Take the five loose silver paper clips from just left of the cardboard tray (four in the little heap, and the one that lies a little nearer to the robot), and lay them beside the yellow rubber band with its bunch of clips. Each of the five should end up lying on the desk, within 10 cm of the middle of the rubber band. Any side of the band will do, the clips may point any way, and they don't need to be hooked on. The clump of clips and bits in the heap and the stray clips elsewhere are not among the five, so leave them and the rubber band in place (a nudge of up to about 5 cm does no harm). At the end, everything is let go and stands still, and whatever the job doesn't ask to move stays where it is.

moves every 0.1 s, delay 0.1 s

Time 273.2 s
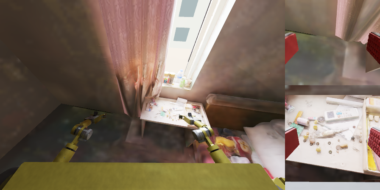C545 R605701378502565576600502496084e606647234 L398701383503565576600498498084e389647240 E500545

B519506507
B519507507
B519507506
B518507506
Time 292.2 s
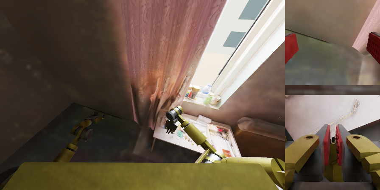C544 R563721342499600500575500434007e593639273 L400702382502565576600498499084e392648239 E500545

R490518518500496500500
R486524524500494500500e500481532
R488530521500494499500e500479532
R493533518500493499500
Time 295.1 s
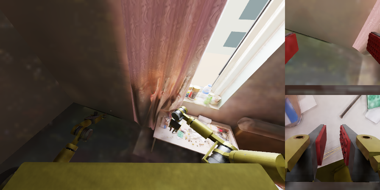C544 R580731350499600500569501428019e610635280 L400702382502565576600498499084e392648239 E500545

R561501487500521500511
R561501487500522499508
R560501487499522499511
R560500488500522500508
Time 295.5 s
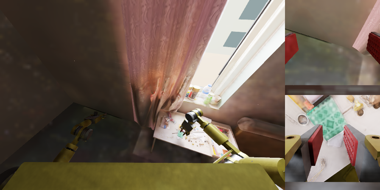C544 R606731344500600500542501409029e622638270 L400702382502565576600498499084e392648239 E500545

R559500488500522500507e513502481
R559500488500522500500e511501485
R558500488500521500500
R559500488500518500500
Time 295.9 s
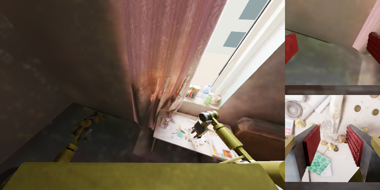C544 R628731340499600501513501401035e628638263 L400702382502565576600498499084e392648239 E500545

R556500489500516500500
R552499489500514499500
R543504491500509499500
R535510493500505500500
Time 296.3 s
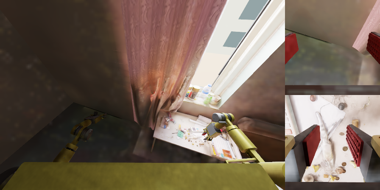C544 R654732334500600501487501401035e636635260 L400702382502565576600498499084e392648239 E500545

R522515495
R510520497
R503517498
R500511499
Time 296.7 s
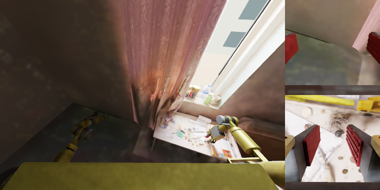C544 R662739332500600501484501401035e639634260 L400702382502565576600498499084e392648239 E500545

R500505500
hold
hold
hold
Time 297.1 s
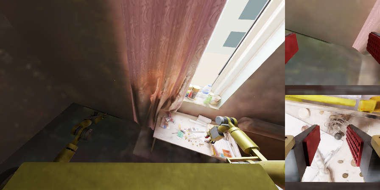C544 R662741332500600501484501401035e639634261 L400702382502565576600498499084e392648239 E500545

R499502500
R499504499499500500500
R499506499
R500507500
R500506500
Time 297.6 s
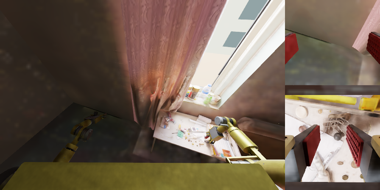C544 R662743332500600500484500401035e638633262 L400702382502565576600498499084e392648239 E500545

R500505500
R500503500
R500502500
hold
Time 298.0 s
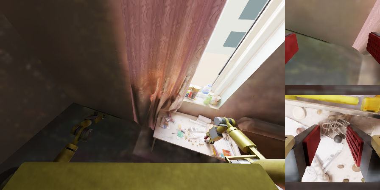C544 R662745332500600500484500401035e638633263 L400702382502565576600498499084e392648239 E500545

hold
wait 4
R500501500
hold
hold
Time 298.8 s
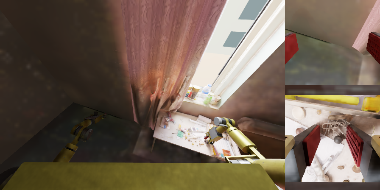C544 R662745332500600500484500401035e638633263 L400702382502565576600498499084e392648239 E500545

hold
hold
hold
R500501500
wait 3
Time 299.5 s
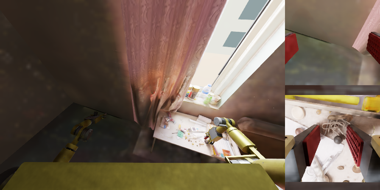C544 R662746332500600500484500401035e638633263 L400702382502565576600498499084e392648239 E500545

hold
hold
R500501500
R500502500
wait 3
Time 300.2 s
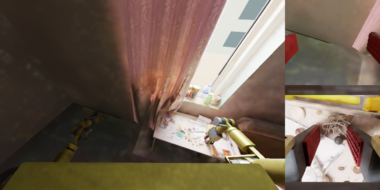C544 R662746332500600500484500401035e638633264 L400702382502565576600498499084e392648239 E500545

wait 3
R501498500
R501496500
R503498499
R504500499
R502500499499500500495
R500500500499500500495
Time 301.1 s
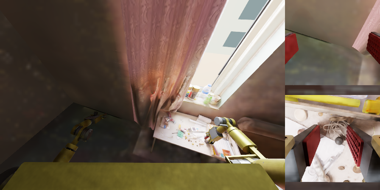C544 R663745332500600500484500401035e638633264 L400702382502565576600498499084e392648239 E500545

R500500500500500500495
R500500500501500500495
R501500500500500500495
R501500500500500500495
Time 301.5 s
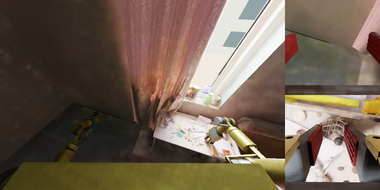C544 R663745332500600499484499401028e638633264 L400702382502565576600498499084e392648239 E500545

R500499501500500500495
R500500500500500500495
R500500500500500500495
R500500499500500500508
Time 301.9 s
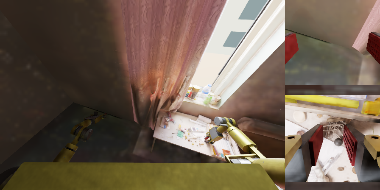C544 R663745332500600499484499401027e638633264 L400702382502565576600498499084e392648239 E500545

hold
hold
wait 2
R500497501
R500495500
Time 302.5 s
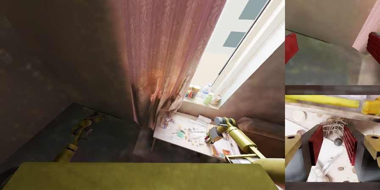C544 R663745332500600499484499401027e638633264 L400702382502565576600498499084e392648239 E500545

R500490500
R500484500
R500482501
R500483500
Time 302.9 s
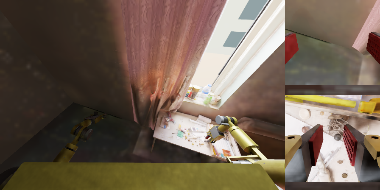C544 R662740332500600499485499401027e639633262 L400702382502565576600498499084e392648239 E500545

R501489500
R501493500
R500497500
hold
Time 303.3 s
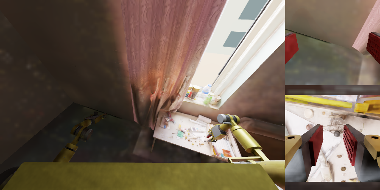C544 R663735332500600500485500401027e640633261 L400702382502565576600498499084e392648239 E500545

hold
hold
R495496501
R488492503
R475494506
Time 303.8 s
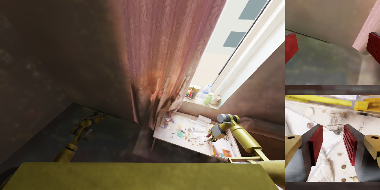C544 R662734332500600500484500401027e640633261 L400702382502565576600498499084e392648239 E500545

R464497508
R452499510500501501500
R444500511500502501500
R440500511500503500500
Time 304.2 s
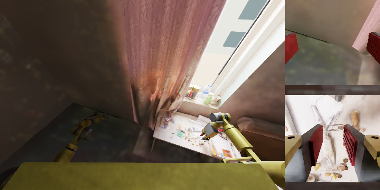C544 R645733335499600499482499402027e632637262 L400702382502565576600498499084e392648239 E500545

R438500511501503500500
R439500511501502501500
R439500511500502501500
R438500512500503501500e459503512
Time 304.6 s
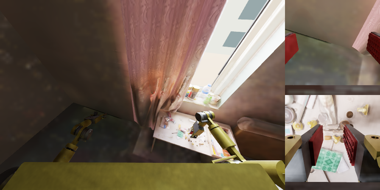C544 R619732340499600500477500403027e618640265 L400702382502565576600498499084e392648239 E500545

R439500512500503500500e459500512
R438500511500503500500
R437499511500502501500
R440499511500502501500
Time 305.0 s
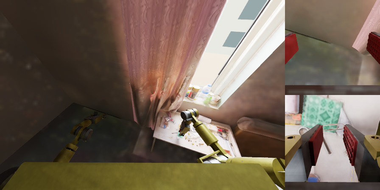C544 R597733344500600499473499404027e603640270 L400702382502565576600498499084e392648239 E500545

R440499511501502501500
R446500510501502500500
R451501509500502500500e485487520
R461508507e493487520
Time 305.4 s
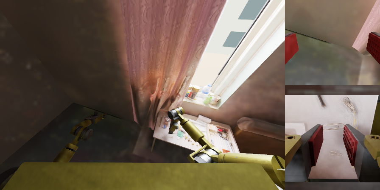C544 R569733350499600500468500405027e589636277 L400702382502565576600498499084e392648239 E500545

R474516505
R486520503
R496523499
R499517499e506494511
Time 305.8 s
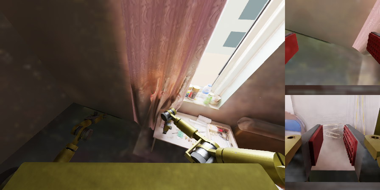C544 R559740352499600500468500405027e586631283 L400702382502565576600498499084e392648239 E500545

R501511500e509495510
R503506500500500499514
R501501500500501500509
R500499500500500500506
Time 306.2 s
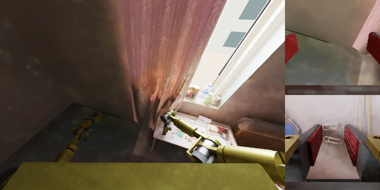C544 R559745352499600500468500405030e588630286 L400702382502565576600498499084e392648239 E500545

hold
hold
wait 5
R500494500
R500487500
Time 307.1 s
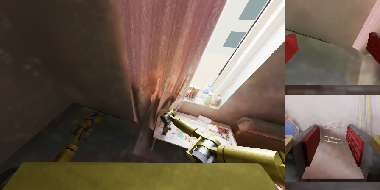C544 R559744352499600500467500405036e588630286 L400702382502565576600498499084e392648239 E500545

R503477501
R507470499
R520477497e528509493
R533488493e536509492
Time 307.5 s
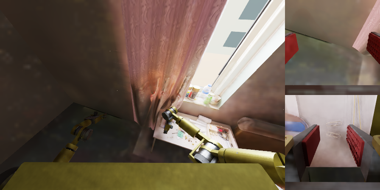C544 R561735352499600500467500405036e591632283 L400702382502565576600498499084e392648239 E500545

R547494492
R555499490
R559501488
R560501488500499500500
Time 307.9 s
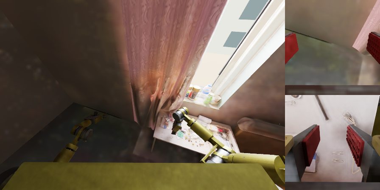C544 R582731348499600501468500405036e608637276 L400702382502565576600498499084e392648239 E500545

R559501488500499500505
R561501488500500499505e529502481
R561500488500500499507e526500482
R559500488500500500505
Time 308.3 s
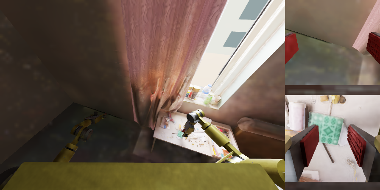C544 R607732342499600501469500405039e623638268 L400702382502565576600498499084e392648239 E500545

R559500489
R561500488
R560499488
R559499488500500499500
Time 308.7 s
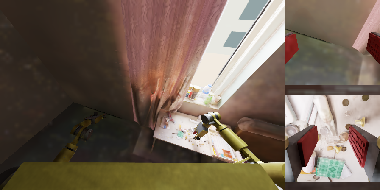C544 R632732337499600501470500405042e636636261 L400702382502565576600498499084e392648239 E500545

R556500489
R551500489e515492494
R543504491e510494498
R533510493
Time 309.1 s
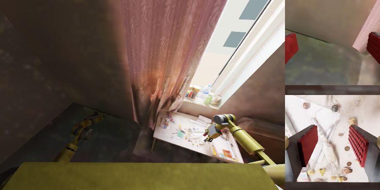C544 R654732332499600501470501404042e644632257 L400702382502565576600498499084e392648239 E500545

R520516495
R509521497
R503516499
R501510500
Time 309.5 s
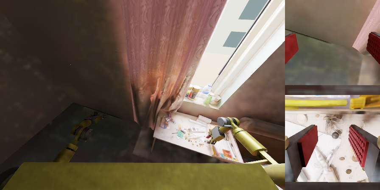C544 R663739330500600501470501405042e646631258 L400702382502565576600498499084e392648239 E500545

R500505500
hold
hold
hold
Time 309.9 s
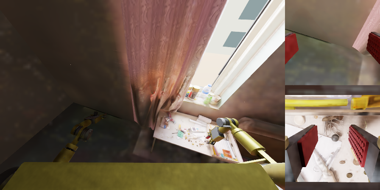C544 R663741330499600501470500405042e645631259 L400702382502565576600498499084e392648239 E500545

R502502499
R504503499
R505504499
R505505499
R504505499
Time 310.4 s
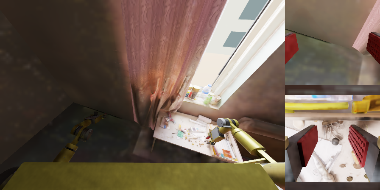C544 R664743330499600501470500405042e645631259 L400702382502565576600498499084e392648239 E500545

R503505500
R502504500
R501504500
R500503500
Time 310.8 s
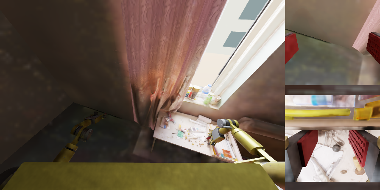C544 R665745330500600501470500405042e645630260 L400702382502565576600498499084e392648239 E500545

R499502500
hold
hold
hold
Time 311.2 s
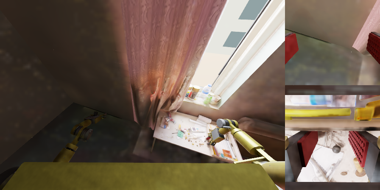C544 R665746330499600501470500405042e645630261 L400702382502565576600498499084e392648239 E500545

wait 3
R500500500499501500495
R500500500500501500495
R500500501500500500495
R500501499499500500495
R500500500500500500495
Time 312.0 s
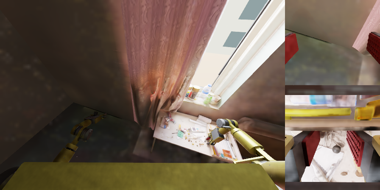C544 R665746330499600500469500405036e645630261 L400702382502565576600498499084e392648239 E500545

R500500500500500500495
R500500499500500500495
R500500500500500500495
R500500500500500500495
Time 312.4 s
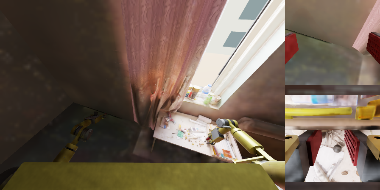C544 R665746330499600500470500405030e645630261 L400702382502565576600498499084e392648239 E500545

R500499500500500500508
hold
hold
hold
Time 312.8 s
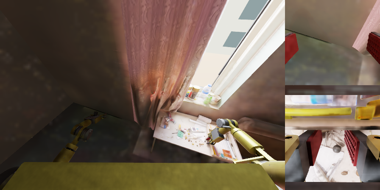C544 R665746330499600500470500405030e645630261 L400702382502565576600498499084e392648239 E500545

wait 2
R500499500
R500497500
R499496499
R498496498
R497497493
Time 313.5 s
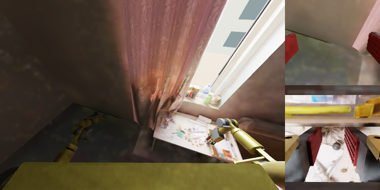C544 R664744330499600500470500405030e645631260 L400702382502565576600498499084e392648239 E500545

R496498489
R495499486
R495500484
R496502485
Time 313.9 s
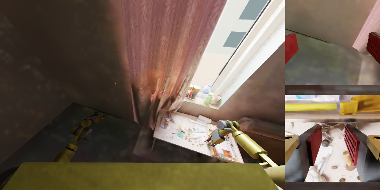C544 R662744325499600500470500405030e645632254 L400702382502565576600498499084e392648239 E500545

R496502486
R497503489
R499504493
R499502496
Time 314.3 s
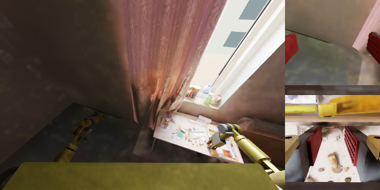C544 R661744320499600500470500405030e645634249 L400702382502565576600498499084e392648239 E500545

R500501498
R500501499500500500514
R500500500500500500508
R500500500500500500505
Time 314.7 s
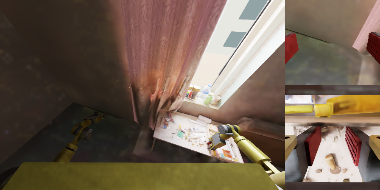C544 R661745319499600500470500405036e645634248 L400702382502565576600498499084e392648239 E500545

hold
hold
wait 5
R500495500
R500490501
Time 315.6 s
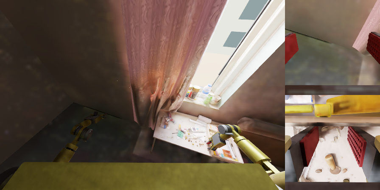C544 R661745319499600500470500405039e645634248 L400702382502565576600498499084e392648239 E500545

R501490507500501500500
R503491513500502500500
R505495520500503500485
R506499524500503500485
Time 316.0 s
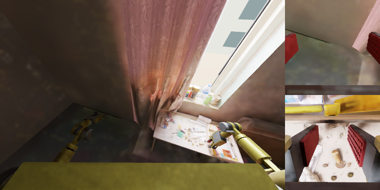C544 R662741322499600500469500405039e646633250 L400702382502565576600498499084e392648239 E500545

R506500521500502500482
R504500516500502500494
R502502511
R501504506
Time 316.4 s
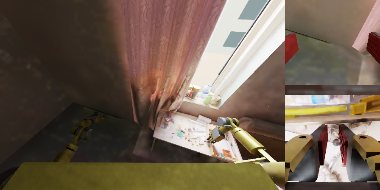C544 R664741330500600500464500407014e645631260 L400702382502565576600498499084e392648239 E500545

R500502502
hold
hold
hold
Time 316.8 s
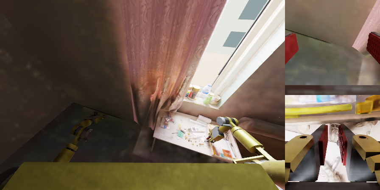C544 R665742331500600500464500407014e645630262 L400702382502565576600498499084e392648239 E500545

R500502500499500501500
R500504501497501501500
R501504502497501501500
R500504502497500501500
R500503501
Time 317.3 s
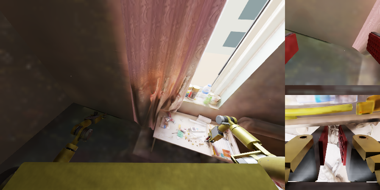C544 R665744331498600496464495407014e644628267 L400702382502565576600498499084e392648239 E500545

R500503501
R500503500
hold
hold
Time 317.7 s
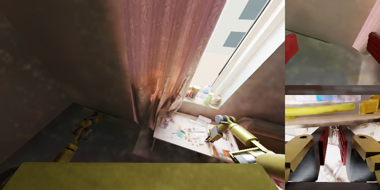C544 R665745332498600495463494407014e643627270 L400702382502565576600498499084e392648239 E500545

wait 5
R500501500
hold
hold
hold
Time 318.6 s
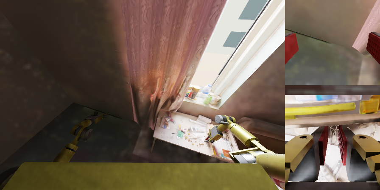C544 R665745332498600495464494407014e643627270 L400702382502565576600498499084e392648239 E500545

hold
hold
R500501500
R500502500
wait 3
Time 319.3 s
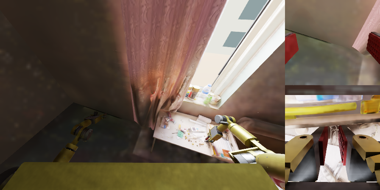C544 R665746332498600495464495407014e643627271 L400702382502565576600498499084e392648239 E500545

hold
hold
hold
hold
hold
hold
hold
hold
hold
hold
hold
hold
hold
hold
hold
hold
hold
hold
hold
hold
R500500500
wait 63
R500500500500500501495
R500500500500500501495
R501500500500501500495
R500500500500500500495
R500500500500500500495
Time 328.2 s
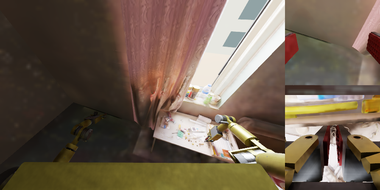C544 R665746332497600495464494407007e643627271 L400702382502565576600498499084e392648239 E500545

R500500500500500500495
R500500500500500500495
R500500500500500500495
R500500500500500500507
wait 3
